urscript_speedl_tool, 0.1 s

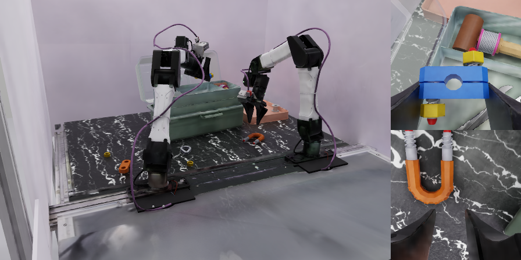R 255 510 1394, -29 89 -35, -80 -2 60, 36. L 34 346 1548, 62 36 69, 73 7 -68, 70. Camera 583, 0 37 93, 100 0 0

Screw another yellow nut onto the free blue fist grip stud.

speedl(in_tool([-0.004, -0.001, 0.000, 0.00, 0.00, 0.00]), a=5) # right
rq_move(151) # right
speedl(in_tool([-0.003, 0.000, 0.005, 0.00, 0.00, 0.00]), a=5) # left
rq_move(175) # left
